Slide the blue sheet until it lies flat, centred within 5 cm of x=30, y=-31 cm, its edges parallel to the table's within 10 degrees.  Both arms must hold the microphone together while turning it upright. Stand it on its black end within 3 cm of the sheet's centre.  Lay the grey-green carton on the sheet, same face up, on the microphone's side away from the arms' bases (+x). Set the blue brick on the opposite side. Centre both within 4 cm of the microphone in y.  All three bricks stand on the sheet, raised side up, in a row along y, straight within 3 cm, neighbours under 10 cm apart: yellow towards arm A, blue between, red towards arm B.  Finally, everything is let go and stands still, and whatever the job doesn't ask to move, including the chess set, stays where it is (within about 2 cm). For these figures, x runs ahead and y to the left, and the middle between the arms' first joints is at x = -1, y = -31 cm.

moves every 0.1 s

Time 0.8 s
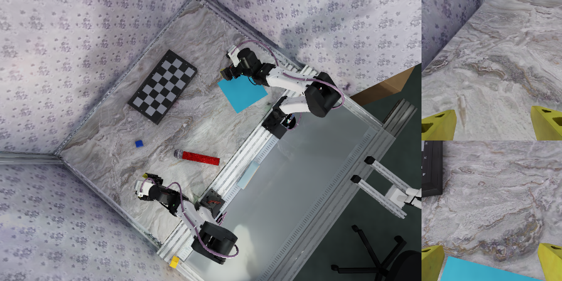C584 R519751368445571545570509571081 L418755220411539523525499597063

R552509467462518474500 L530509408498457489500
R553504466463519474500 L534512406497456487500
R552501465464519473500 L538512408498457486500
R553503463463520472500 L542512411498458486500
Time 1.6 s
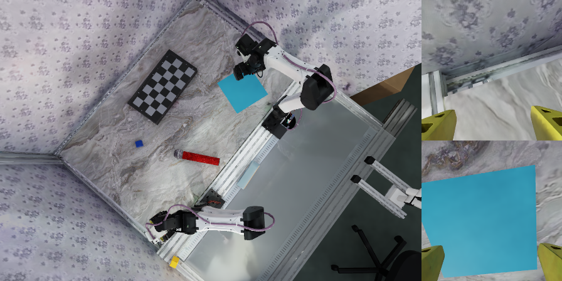C584 R542750356490599508591506541081 L438755171427551455446498584063

R524494476489506492500 L550490434504464494500
R515494483492504495500 L549489438505466496500
R511493488494504497500 L542489448504476497500
R509493490495503497500 L534488454504484498500
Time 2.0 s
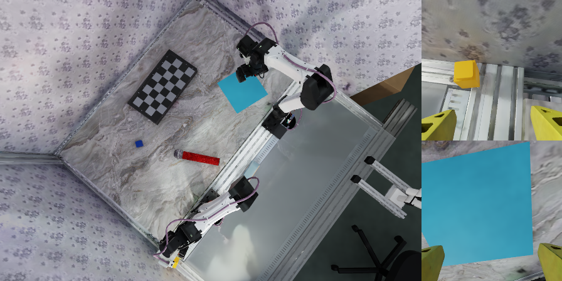C584 R546751352496600502592503538081 L459753146461558429412499547063

R508493491496503498500 L520488468502495499500
R507493491496503498500 L507485477499503501500
R507493491496503498500 L494482486496508503500
R507493491496503498500 L489481491495508504500
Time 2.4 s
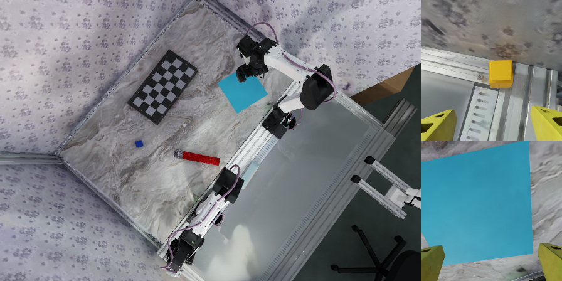C584 R546751352496600502592503538081 L465754141467563430409499542063

R507493492496503498500 L489482493494506504500
R507493492496502498500 L491482493494504504500
R507493492496502498500 L493483493495503503500
R507493492496502498500 L494483493495502503500
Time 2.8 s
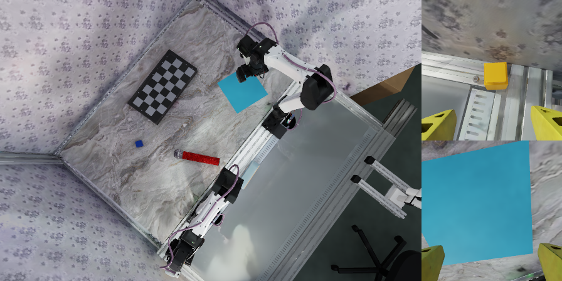C584 R546751352496600502592503538081 L464754141465563431410498544063

R507493492496502498500 L494483493495502503500
R507493492496502498500 L495483492495501503500
R506494493497502499500 L495483493495501503500
R504495494498502499500 L495483492495501503500
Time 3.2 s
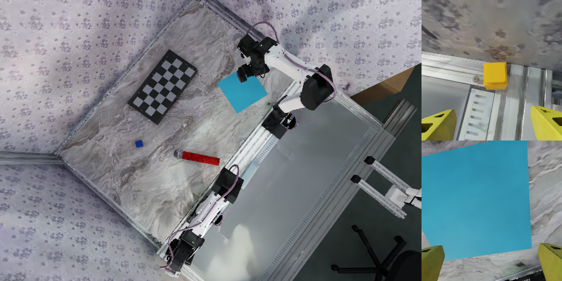C584 R547750351497600500593502537081 L464754141464563431411499545063

R503497495 L495483492495501503500
R502497497 L495483492495501503500
R501497497 L495483493495501503500
R501497498 L495483492495501503500
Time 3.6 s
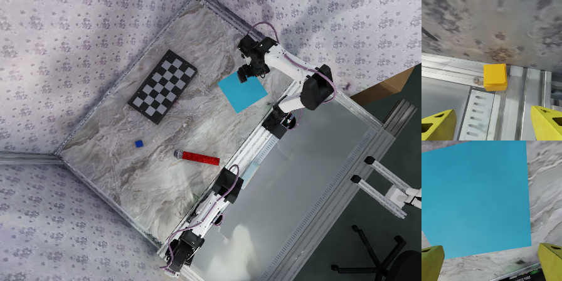C584 R548750351498600499593502536081 L464753140464562431411498545063

R501497498 L495486493495501503500
R501497498 L496489495496501502500
R501497498 L497490496497501502500
R501497498 L497490496497501502500
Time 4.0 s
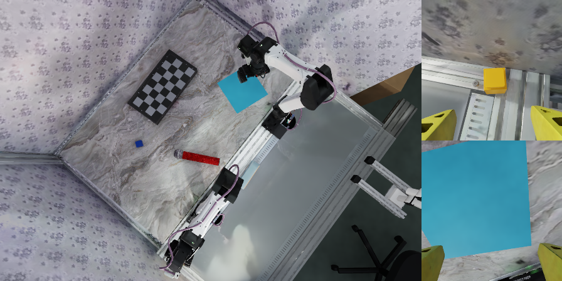C584 R548749350498600499593502536081 L463752140463561430411498545063

R501497498 L497490496497501502500
R500498499 L497490496497501502500
L498490496497501502500
L498490496497500502500
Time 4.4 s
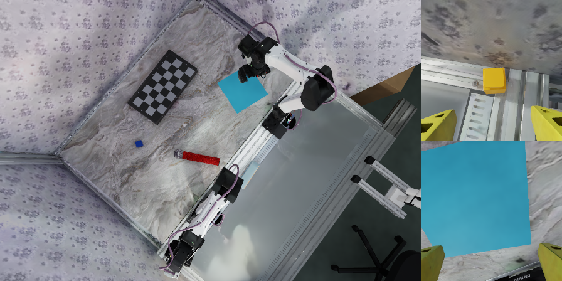C584 R548749350498600499593502536081 L463752140463561430411498545063

L498490496497500502500
L497490496497501502500
L497490496497501502500
R499505499 L496495494497500502500
R499510500 L495500491497499502500
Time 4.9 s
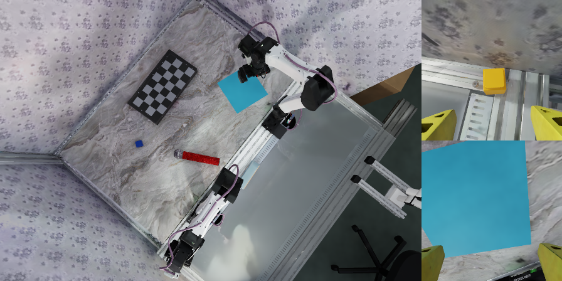C584 R548749350498600499593502536081 L463752140463561430411498546063

R499523500 L493513486497498502500
R498536500500499500500 L492526483497497501500
R497550501 L491537481497497501500
R494556503500498501500 L490537478496496502500
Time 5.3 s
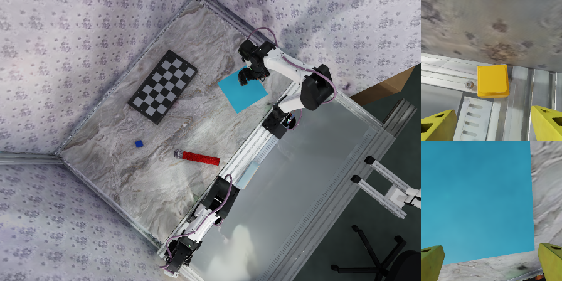C584 R549757349499600498594502535081 L461764137465566433411498545063

R491555505 L489523476493496504500
R489551506502498502500 L489511475490496506500
R489540507503498503500 L491497478488497507500
R490533506503498503500 L494496484490497505500
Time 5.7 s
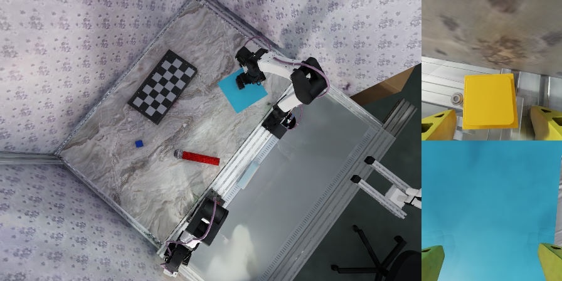C584 R548770349499600497593502536081 L459772133465564432410498544063

R493525505503499502500 L498496491493498503500
R495520502 L500497494496498502500
R497516500 L503498497497497501500
R500514498 L503500499
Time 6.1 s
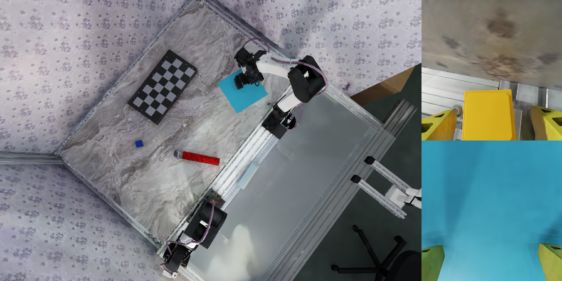C584 R546772351497600500593503536081 L457771131463560429410497544063

R501513497 L503501500
R502513496 L504501500
R502513496 L504502501
R503513496 L504502501
R503513496 L504502501
R503513496 L505502500
R503513496 L505502500
R503513496 L505502501
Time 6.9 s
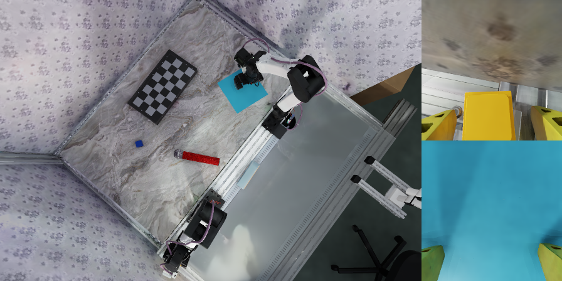C584 R546773351496600500593503536081 L457770130463560429410497544063

R502511497 L504502501
R503510496 L504502501
R504510495498499498500 L505502501
R504510495498499498500 L505502501
R504510495498499498500 L505502501
R504510495498499498500 L505502501
R504510495498499498500 L505502500
R504510495498499498500 L505502501
R504510495498499498500 L504502501
R504510495498499498500 L504502501
R504510495498499498500 L505502501
R504510495498499498500 L505502500
R504510495498499498500 L505502501
R504510495498499498500 L504502501
R504510495498499498500 L504502501
R504510495498499498500 L505502501
R504510495498499498500 L505502501
R504510495498499498500 L505502501
R504510495498499498500 L504502501
R504510495498499498500 L505502501
R504509495498499498500 L505502501
R504509495498499498500 L505502501
R501509493498498498500 L504502501
R499509490498498498500 L504502501
R492509483498496498500 L505502501
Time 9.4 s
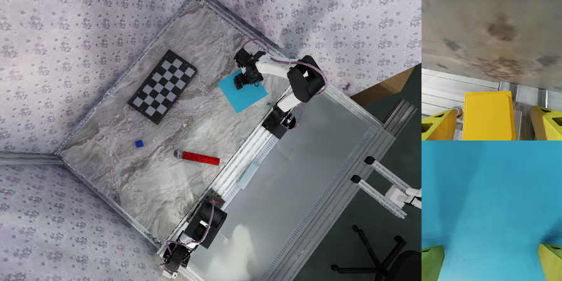C584 R546773351497600501593502536080 L457770130463560429410497544062

R484508477498495498500 L505502500
R476507468497494499500 L505502500
R473506464496494499500 L505502501
R473506465496495499500 L504502501
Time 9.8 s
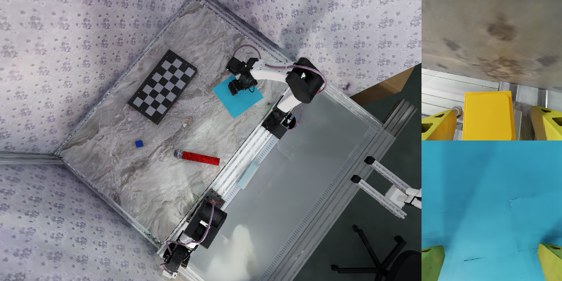C584 R537773343496600502590502544080 L457770130463560429410497544062

R473506466496496498500 L504502501
R472505467496496498500 L505502501
R471505469496496498500 L505502500
R471505470496496498500 L505502500
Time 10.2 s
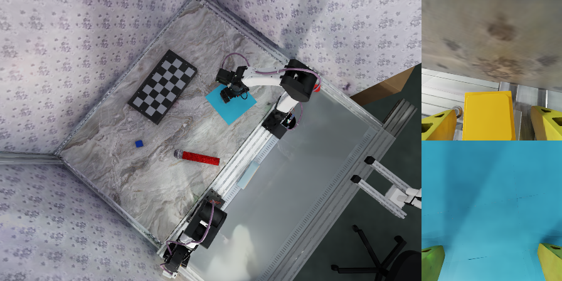C584 R527773334496600502586503551080 L457770130463560429410497544062

R471506470497496498500 L505502501
R470506470497496498500 L504502501
R470506470497496497500 L504502501
R469507471497496497500 L505502501
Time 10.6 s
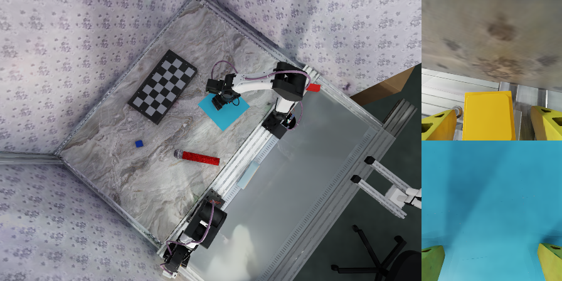C584 R517773326496600501583503556080 L457770130463560429410497544062

R469507471497495497500 L505502500
R470507471498495498500 L505502500
R470507471498494498500 L505502501
R470508471498494497500 L504502501
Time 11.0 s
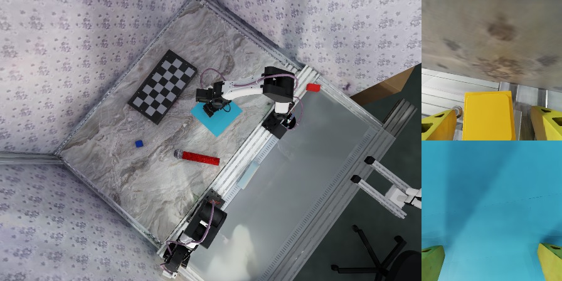C584 R506773318496600501578503562080 L457770130463560429410497544062

R469509472498494497500 L504502501
R470509472498494497500 L505502501
R471508472498494497500 L505502500
R470509471499494497500 L505502501
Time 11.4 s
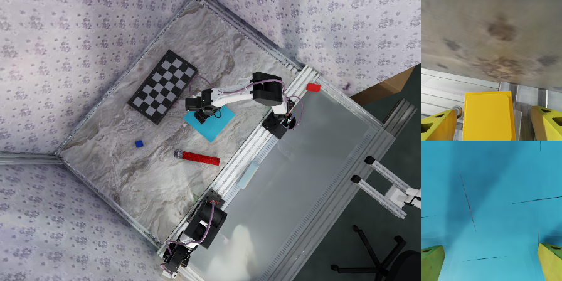C584 R495773309496600500574503567080 L457770130463560429410497544062

R470510471499494497500 L504502501
R471511471499494497500 L505502501
R471511473499493497500 L505502501
R482511481499495497500 L505502501
